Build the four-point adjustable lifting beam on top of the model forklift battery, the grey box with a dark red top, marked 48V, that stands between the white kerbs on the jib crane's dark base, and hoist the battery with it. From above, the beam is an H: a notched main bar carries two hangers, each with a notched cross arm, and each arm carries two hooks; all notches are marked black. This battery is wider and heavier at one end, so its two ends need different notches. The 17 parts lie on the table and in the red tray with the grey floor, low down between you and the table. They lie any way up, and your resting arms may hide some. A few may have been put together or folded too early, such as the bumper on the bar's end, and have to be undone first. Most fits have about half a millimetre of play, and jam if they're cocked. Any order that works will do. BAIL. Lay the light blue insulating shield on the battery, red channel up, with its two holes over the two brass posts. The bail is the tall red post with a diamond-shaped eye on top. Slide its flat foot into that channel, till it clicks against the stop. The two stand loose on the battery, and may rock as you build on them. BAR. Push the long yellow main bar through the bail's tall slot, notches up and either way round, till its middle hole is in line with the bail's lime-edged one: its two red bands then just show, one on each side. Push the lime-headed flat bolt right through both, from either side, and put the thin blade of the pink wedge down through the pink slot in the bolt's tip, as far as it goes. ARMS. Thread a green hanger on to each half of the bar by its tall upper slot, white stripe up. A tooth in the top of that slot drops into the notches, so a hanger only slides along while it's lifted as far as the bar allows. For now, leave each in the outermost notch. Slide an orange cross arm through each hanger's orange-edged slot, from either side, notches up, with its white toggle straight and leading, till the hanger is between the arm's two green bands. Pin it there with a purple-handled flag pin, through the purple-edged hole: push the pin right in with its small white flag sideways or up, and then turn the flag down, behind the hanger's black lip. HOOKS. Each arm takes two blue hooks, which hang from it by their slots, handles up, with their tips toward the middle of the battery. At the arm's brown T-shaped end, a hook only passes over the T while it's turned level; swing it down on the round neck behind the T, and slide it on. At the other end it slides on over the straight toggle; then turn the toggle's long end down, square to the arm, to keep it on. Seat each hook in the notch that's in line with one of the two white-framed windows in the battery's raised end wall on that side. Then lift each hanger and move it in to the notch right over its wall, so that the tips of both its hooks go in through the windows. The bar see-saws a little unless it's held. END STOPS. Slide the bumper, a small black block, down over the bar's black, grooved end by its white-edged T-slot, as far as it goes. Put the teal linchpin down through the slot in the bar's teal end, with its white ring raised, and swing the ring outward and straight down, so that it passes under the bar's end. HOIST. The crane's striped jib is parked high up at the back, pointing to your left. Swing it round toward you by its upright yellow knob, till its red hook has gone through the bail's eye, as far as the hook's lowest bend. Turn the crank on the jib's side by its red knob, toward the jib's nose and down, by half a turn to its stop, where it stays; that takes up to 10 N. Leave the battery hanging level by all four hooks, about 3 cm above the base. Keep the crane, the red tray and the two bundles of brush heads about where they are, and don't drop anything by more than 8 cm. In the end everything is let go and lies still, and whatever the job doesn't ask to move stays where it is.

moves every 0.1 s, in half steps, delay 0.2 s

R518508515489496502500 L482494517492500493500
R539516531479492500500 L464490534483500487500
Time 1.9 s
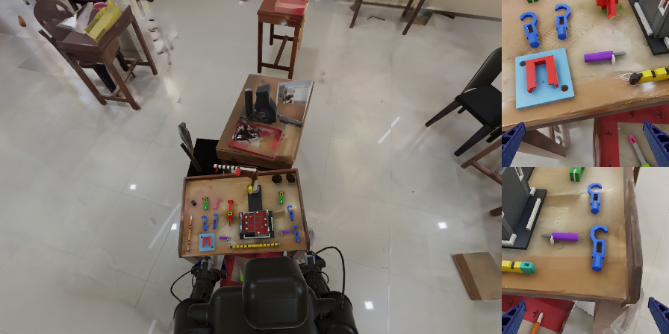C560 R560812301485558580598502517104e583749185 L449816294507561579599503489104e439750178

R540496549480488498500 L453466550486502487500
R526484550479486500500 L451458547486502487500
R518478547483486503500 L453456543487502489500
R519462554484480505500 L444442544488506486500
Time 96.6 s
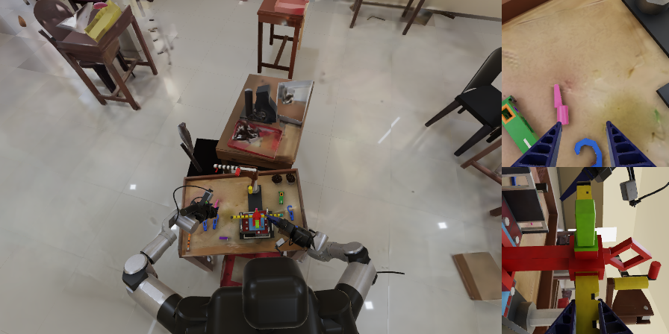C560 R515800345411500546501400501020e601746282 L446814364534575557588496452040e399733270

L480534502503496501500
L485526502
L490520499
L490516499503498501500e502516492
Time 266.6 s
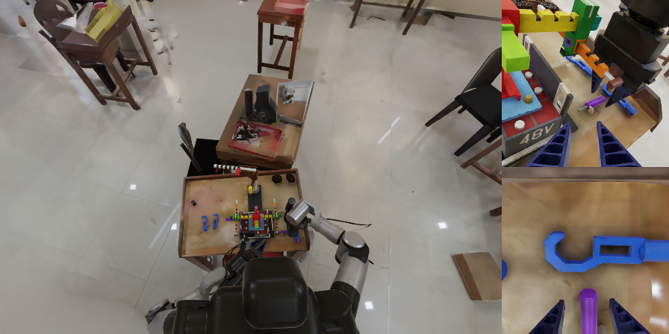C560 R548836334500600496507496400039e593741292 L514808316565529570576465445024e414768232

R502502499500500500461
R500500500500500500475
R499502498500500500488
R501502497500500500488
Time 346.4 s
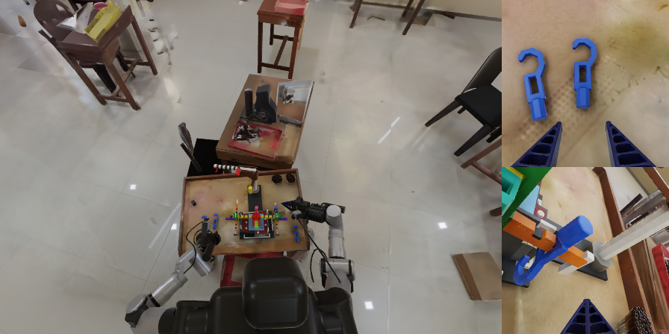C560 R538810366414536535501431572000e585762277 L443825332504574567600498496040e401755238

hold
L499514510498498501500
L499528519
L501530525
L500526521
L501520518501500502500
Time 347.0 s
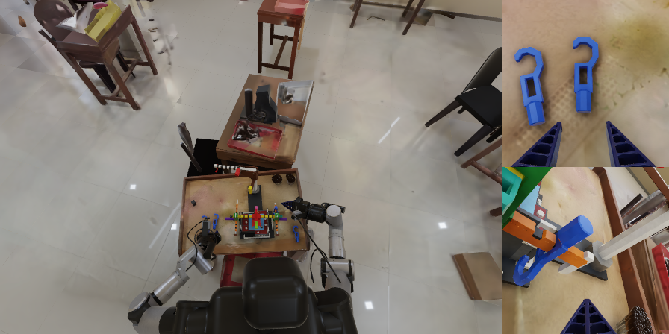C560 R538810366414536535501431572000e585762277 L443828334503575566600498497040e402757239

L502510511
L501508509
L502508511
L502510511
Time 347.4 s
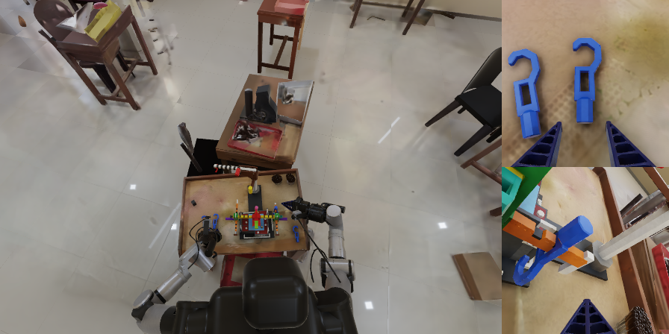C560 R538810366414536535501431572000e585762277 L443832337502575566600499498040e404759241

L502508508
L501506506
L501506506
L502506508
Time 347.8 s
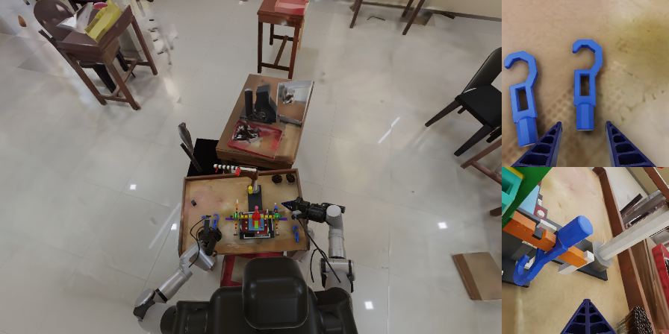C560 R538810366414536535501431572000e585762277 L443834338502575566600499498040e405760242

L502506508
L501502506500502500460
L502500503500502500460
L501500502501500502474
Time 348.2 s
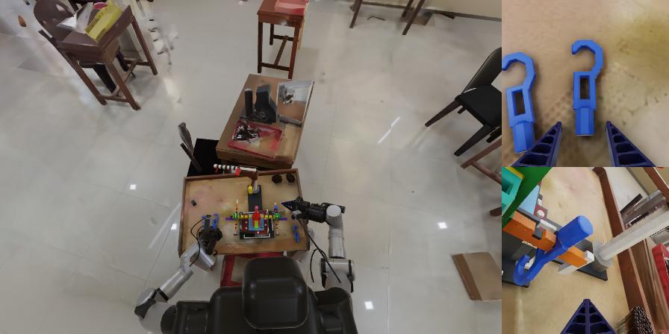C560 R538810366414536535501431572000e585762277 L443835339503575566600499498034e406760243

L501500502501500502487
L502500499500500500487
L499500498500500500487
hold
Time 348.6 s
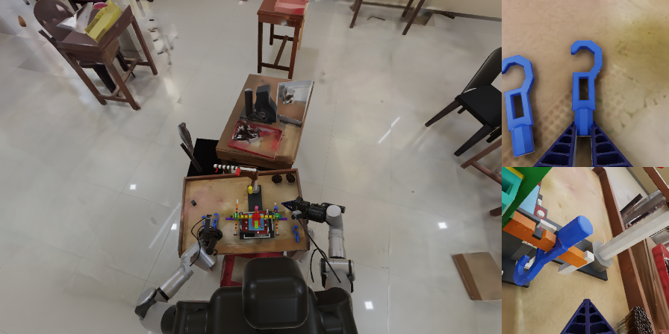C560 R538810366414536535501431572000e585762277 L443835340503574567600499497014e406760243

hold
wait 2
L501486502
L501470502
L499450503
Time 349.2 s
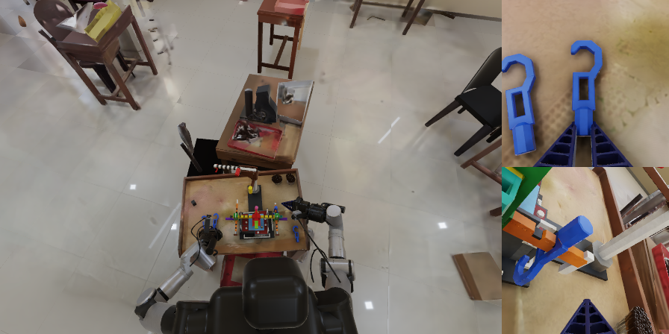C560 R538810366414536535501431572000e586762277 L443835340502575567600499497014e406760243

L502438503
L503458505
L503484505
hold
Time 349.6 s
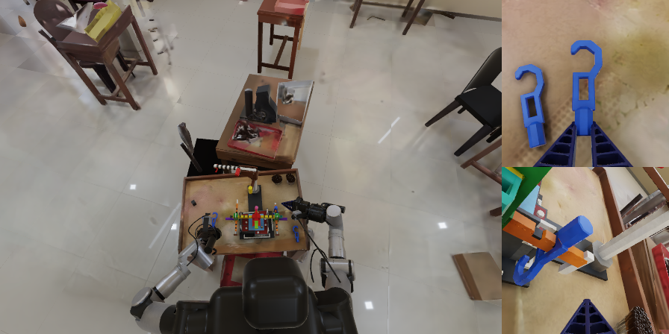C560 R538810366414536535501431572000e586762277 L443826339502575567600499497014e403757244

hold
R517496481500498500500 L484498493496506514490
R531492461498494501500 L469498483494510526490
R542486448498490501500 L480498481496514530490
R538476446497486502500 L496500481500514528490
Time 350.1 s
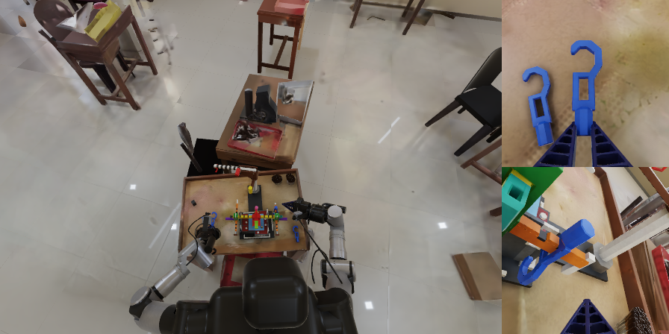C560 R540809364413536534500431572000e587762275 L441825338499576565600506495014e402756244

R531480457498488501500 L504500486500512521490
R514472457498486504500 L509502483501512522490
R504460447496478505500 L511500482504516528490
R503466461498482504500 L515502482502514520490
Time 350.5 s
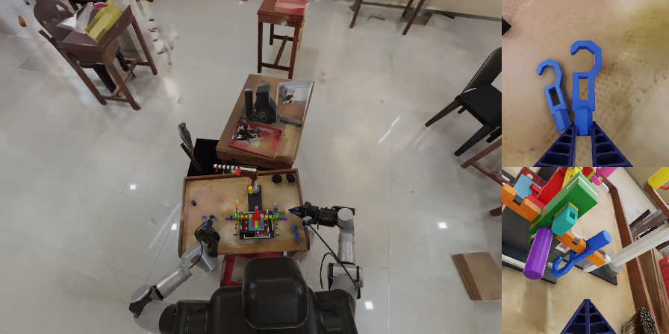C560 R546805354410535525494432573000e593762272 L439825335490575566596525486014e402756245

R490474459498482504500 L513502483503512517490
R477472444496478505500 L513500483507514519490
R478474446497480502500 L515504478504514519490
R476484442497480502500 L513506479504512519490
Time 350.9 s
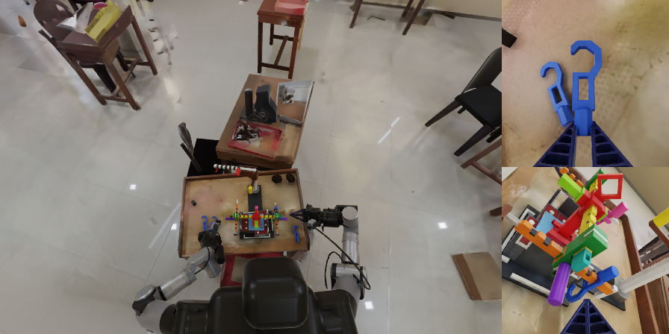C560 R545798344406532511486434573000e596761271 L440825332485570569589540478014e404758244

R472488435496480505500e518502478 L516502479507514519490e514516480
R470490432496480505500e520500475 L517506477507516519490e512516477
R482502457497488499500 L509506483503508510490
R481500455498488501500 L507504484504508511490
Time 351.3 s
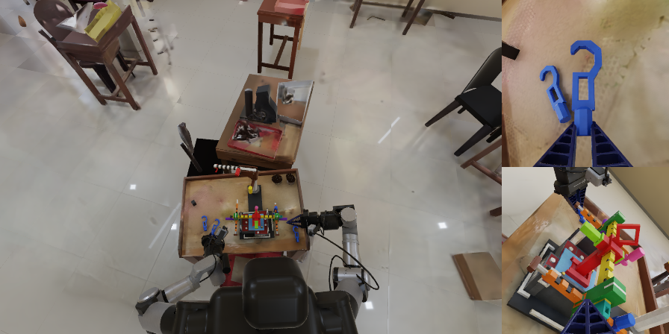C560 R540793332404529497478435572000e598761268 L443825329483564574580554472014e406760242

R479498440497486502500 L509500483507514517490
R474498427496484505500e520502467 L513508474506516518490
R483500454499490503500e523492480 L507506484504510511490
R489502453497490499500 L508506486504510511490
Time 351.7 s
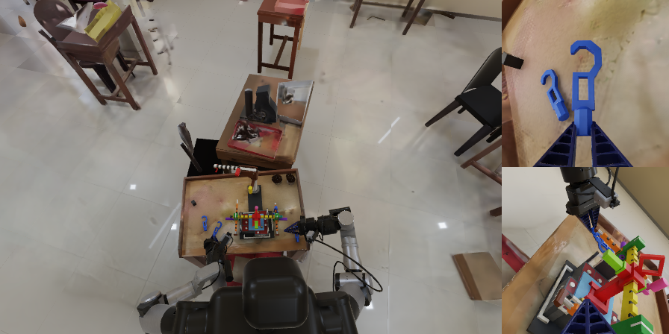C560 R536792322405527488472435571000e599762263 L445825325483559579571563469014e407762239

R487492438497488502500 L512502484506514515490
R485492426497486502500 L514506476507518517490
R490496455498490501500e525488479 L507506484503510510490
R495500484e524482498 L508506482505514513490
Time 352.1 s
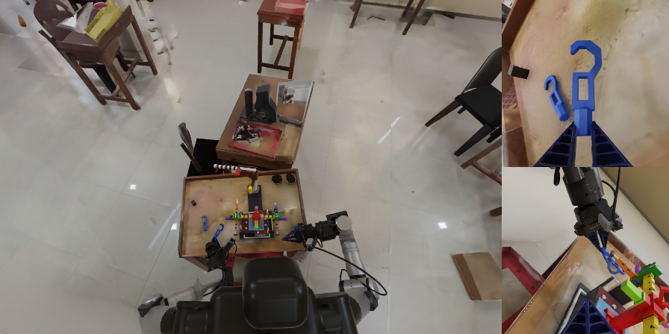C560 R533791311406526480468436570000e603762258 L447824323485553583562571466014e407762237

R501504497 L513498479514524520490
L516504468513530523490
L514504469512528521490
L515500473514530520490
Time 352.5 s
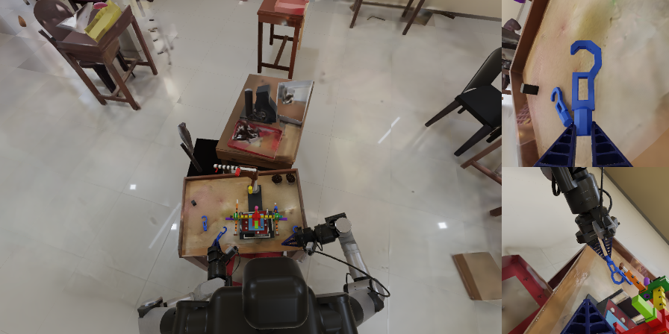C560 R533791307406525476466437569000e606760256 L450824319491545589548580465014e406761234

Re514488501 L513500474515532519490
Re517486502 L510498478514532517490
R501504497 L511496480513530515490
L513492483515532514490
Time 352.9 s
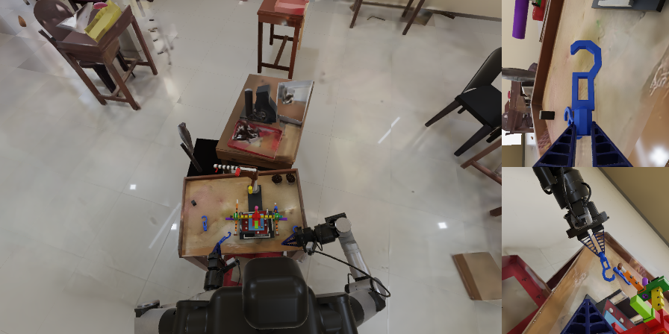C560 R532791307406525477466436569000e607759257 L454822314507533594529590466015e403758232

L515490487516534512490
L513488490516534512490
L513486495518534511490e485482511
L513484499517534509490e487484514
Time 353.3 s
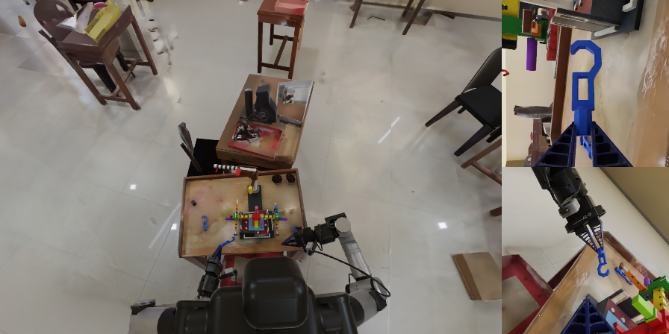C560 R532791307406525476465436569000e608759257 L457819311527523594514595472015e399754233

Re512490500 L513484502516532507490
Re512488500 L518478508517534506490
L521476513518534503490
L521476520515528503490
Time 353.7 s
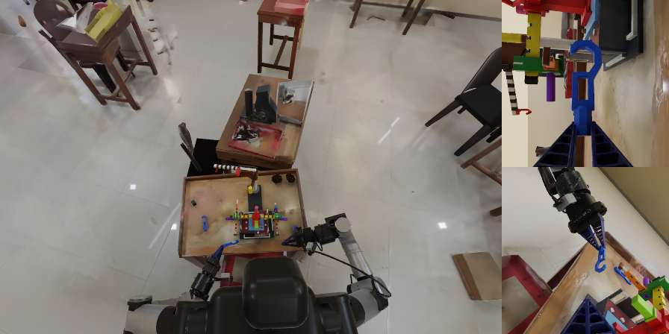C560 R533791307406525477466437569000e609758257 L461815311548514586504598482015e397750237

L518480520511518503490
L517484518507514500490
L514488513504512500490
L505494509504506502490
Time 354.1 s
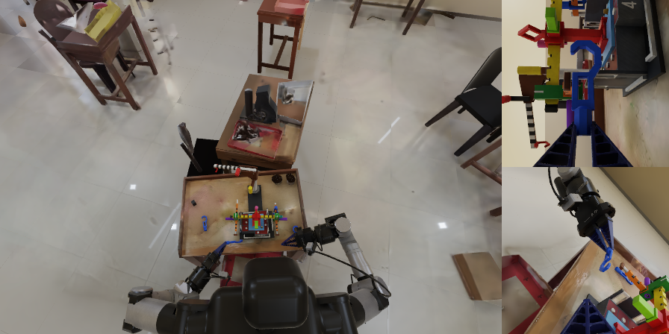C560 R532791306406525476466437569000e609757257 L466810314563506578501600491014e396748243

L506496506503504501490
L507496508503504501490
L508494509503504501490
L508496507503506501490
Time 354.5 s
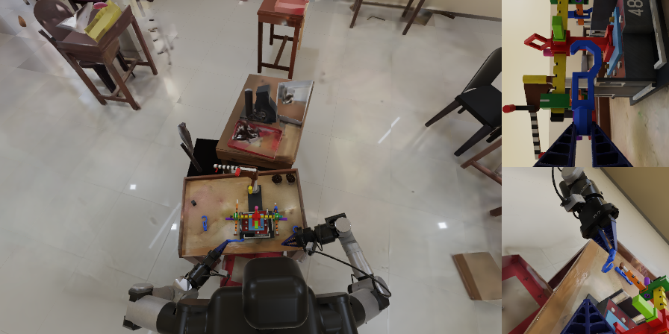C560 R532791307406525476466437569000e609757257 L468808315566504575501600494014e396748246

L508496507503506501490
L507494508
L506496506503504501490
L504496502
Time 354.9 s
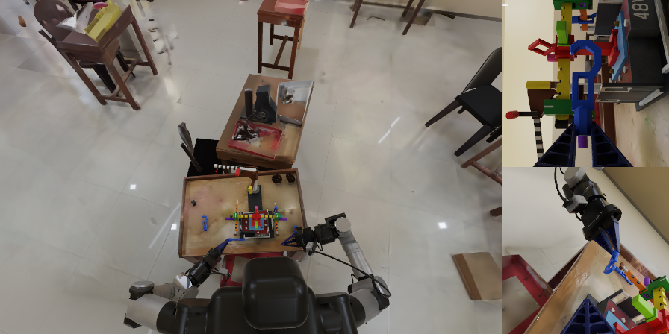C560 R532791307406525476466437569000e609757257 L469807317569503572501600495014e397748247

hold
hold
hold
L499500505
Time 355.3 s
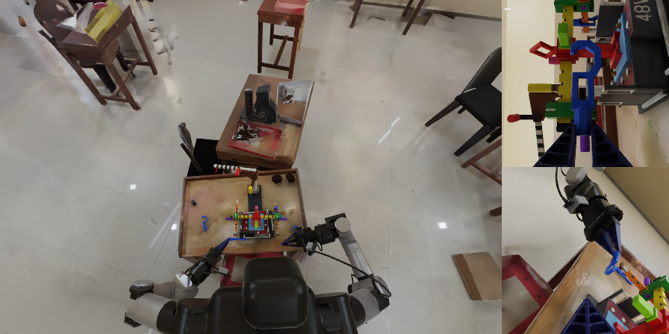C560 R532791307406525476466437569000e609757257 L470807317570503571500600496014e397747248

L496498509500502500490
L496498509498504501490
L496500509
L497500511499504503490
L499502505
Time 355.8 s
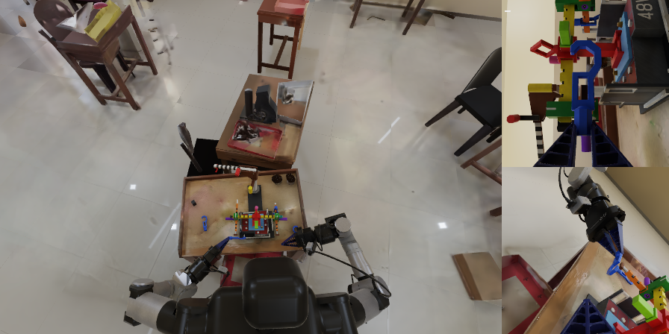C560 R532791307406525476466437569000e609757257 L469806319571503570500600496014e396747249

L498502504
hold
hold
hold
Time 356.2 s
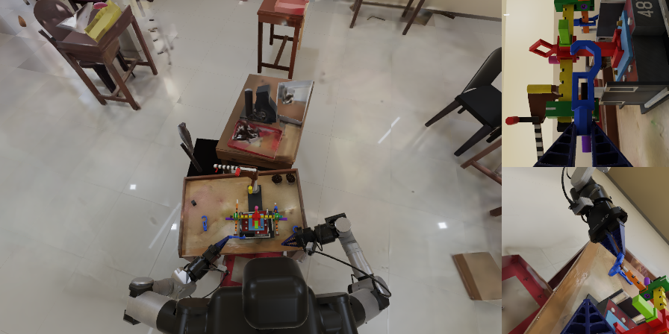C560 R532791307406525476466437569000e609757257 L469806320572503569499600496014e396746250

L500502504
L501502509
L500502512
L501500509
L501500509
L500500512
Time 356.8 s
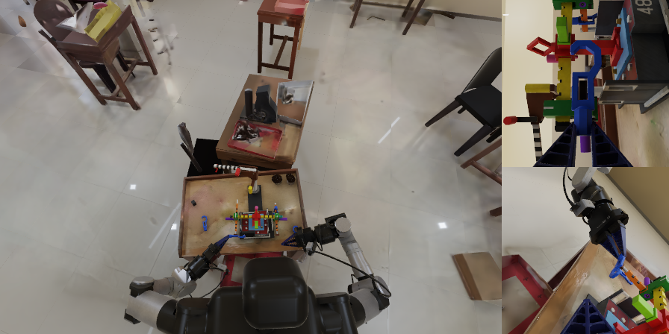C560 R532791307406525476466437569000e609757257 L469807321572504569499600495014e397746251

L499500514
L499500510
L501500509
L500500512
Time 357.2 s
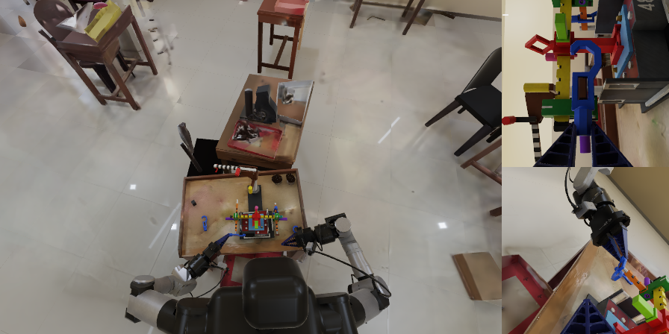C560 R532791307406525476466437569000e609757257 L469807323572504569499600495014e397746252

L499498514
L500498512
L501500506
hold
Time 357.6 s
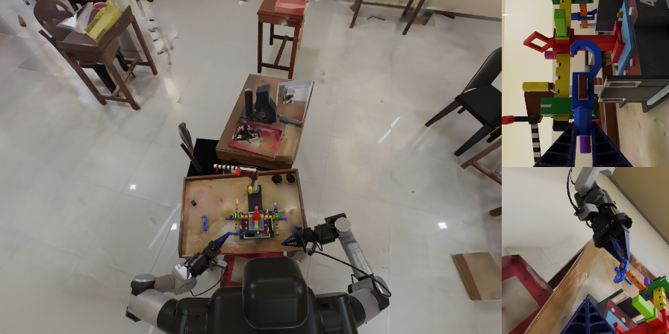C560 R532791307406525476466437569000e609757257 L469807325572504569499600495014e397746253

hold
hold
L499494503500498516490
L499490503502498531490
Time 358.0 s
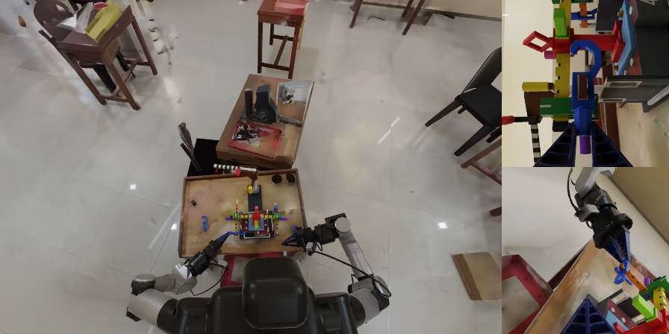C560 R532791307406525476466437569000e609757257 L469807325572504569499600495014e397746253

L505482497501502534490
L509486495499502535490
L507484496500502537490
L509482495499502535490
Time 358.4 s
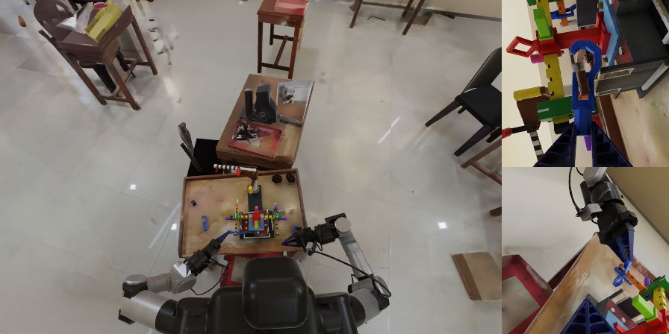C560 R532791307406525476466437569000e609757257 L469806326569520570476597496014e393739251

L511484496499502535490
L513484495499502535490
L513484495499502535490
L514484496500502537490
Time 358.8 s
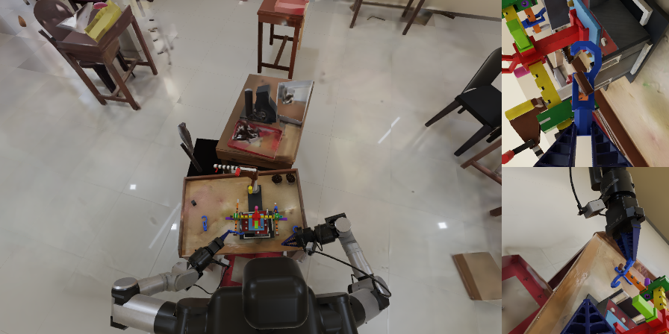C560 R532791307406525476466437569000e609757257 L469804326561538569450586497014e389731249

L517484497500504539490
L518486494500504539490
L519484496500504537490
L517488497500502537490
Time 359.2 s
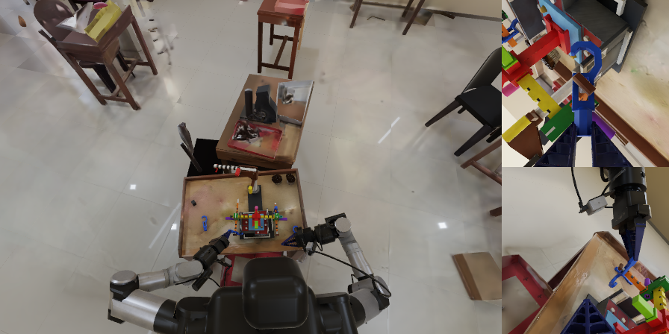C560 R532791307406525476466437569000e609757257 L471802326548554569428569497014e389726255

L517488497501502538490
L519490496500504537490
L519490496500504537490
L516492500501502538490
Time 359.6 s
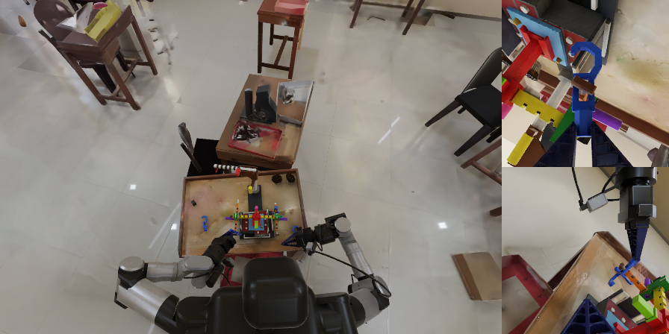C560 R532791307406525476466437569000e609757257 L473801326531566568411545497014e395725267

L518492499501502534490
L515494498502502531490e569492576
L511496498501502522490e559480563
L509494504502504527490
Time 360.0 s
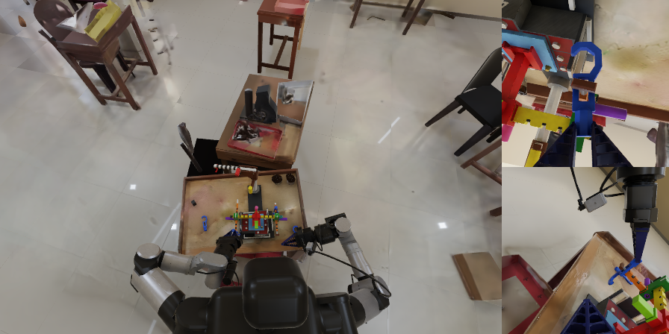C560 R532791307406525476466437569000e609757257 L475800325513572568402521498014e405728279

L505500501500502532490
L510498501501502522490
L504496502501500509490e533482525
Le518478515
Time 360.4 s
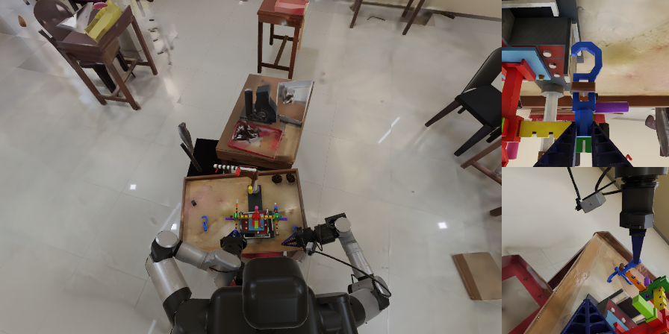C560 R532791307406525476466437569000e609757257 L477800325501573568400501499014e417727290

L500498504
hold
hold
hold
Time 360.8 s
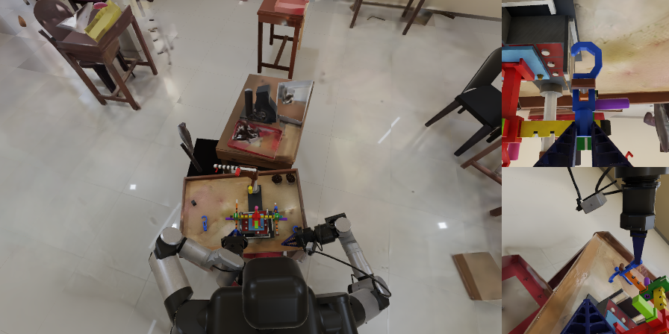C560 R532791307406525476466437569000e609757257 L477799325499573568400499499014e421725292

hold
L499502503501498497490
L498502508
L497504511500496496490e509476511
L497504511e515468514
L499498514
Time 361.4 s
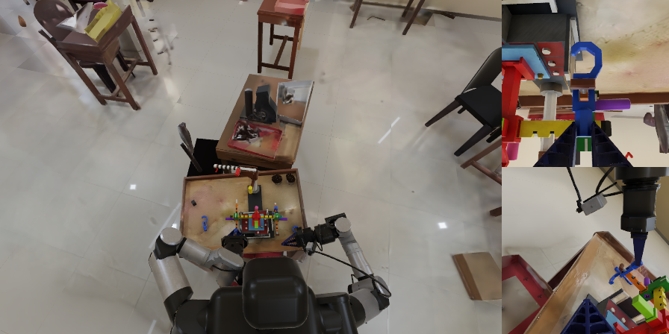C560 R532791307406525476466437569000e609757257 L477800326499573568400501498014e421725292

L498498513
L498498513
L499498514e509478508
L499498514e512478509
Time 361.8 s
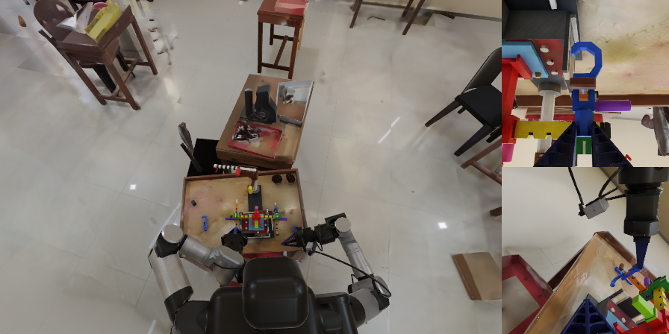C560 R532791307406525476466437569000e609757257 L477800328499573568400502497014e422720294

L499498514
L498500513
L498500513
L498498513
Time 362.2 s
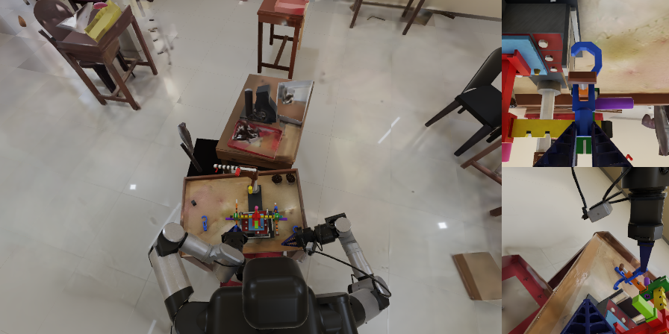C560 R532791307406525476466437569000e609757257 L477800331500573568400502497015e423718295

L499498514
L499498514
L499498514
L499498514e505486504
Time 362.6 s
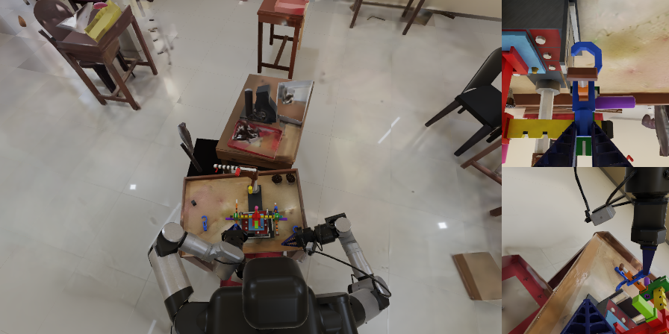C560 R532791307406525476466437569000e609757257 L477800333499573568400502497015e423717295

L499498514e506484503
L498498508
hold
hold
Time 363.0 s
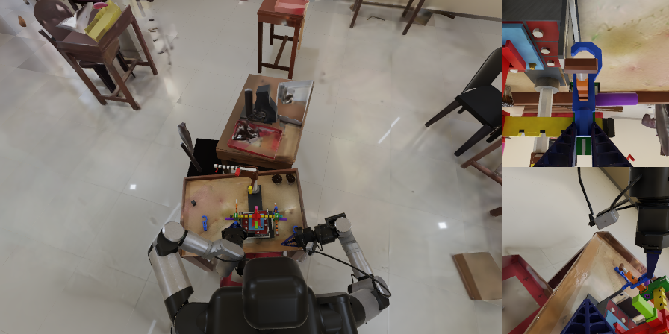C560 R532791307406525476466437569000e609757257 L477800335499573568400502497015e424715296

hold
L500504500
L500508500500496500490
L500512500
L500512500
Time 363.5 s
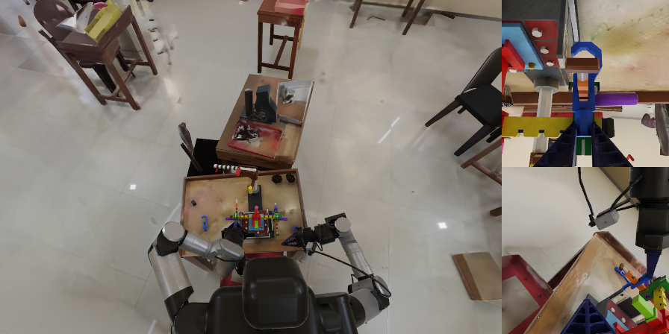C560 R532791307406525476466437569000e609757257 L477800336499573568400502497014e424715296

L500506500
hold
hold
hold
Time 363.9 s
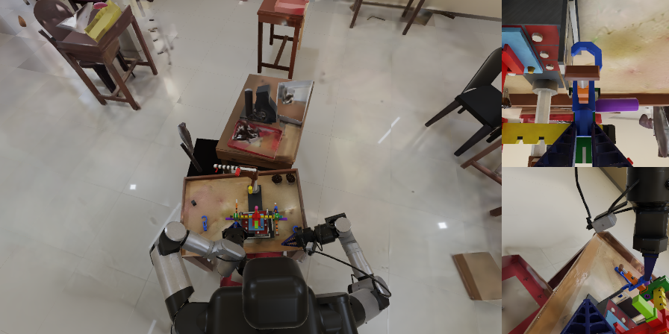C560 R532791307406525476466437569000e609757257 L477802336498573568400502496015e425717296

L497502499500500500514
L497502499500500500512
L499502498500500500510
L500500500
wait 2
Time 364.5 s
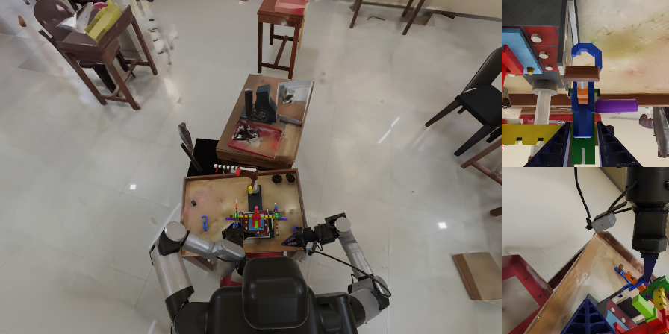C560 R532791307406525476466437569000e609757257 L477802336498573568400502496025e425717296

L499490491
L501480481
L504466470
L504456463
L477470488499498491516
L451488515500494484516
